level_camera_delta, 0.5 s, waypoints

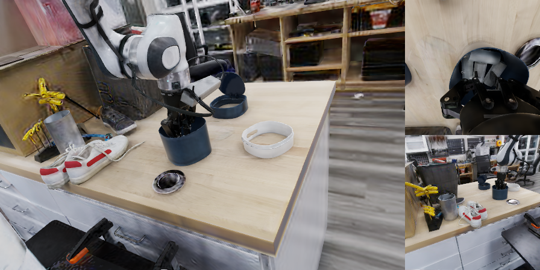R -139 379 713, -9 99 4, -54 -2 -84, 36. Camera 431, -10 47 88, 98 21 0

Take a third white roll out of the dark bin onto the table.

R502523502502500496501
